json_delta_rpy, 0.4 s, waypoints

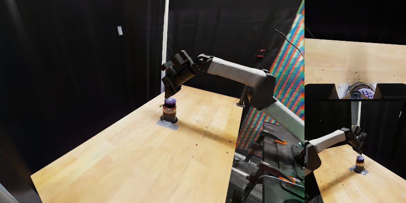R 602 130 159, 71 10 -70, 15 -99 1, 17. Camera 274 648 467, 56 -67 -49, -76 -65 1

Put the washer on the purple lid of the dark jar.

{"arm": {"position": {"x": -8.7, "y": -7.5, "z": -1.0}, "rotation": {"roll": -0.2, "pitch": 2.6, "yaw": 1.5}, "grip": 0.02}}
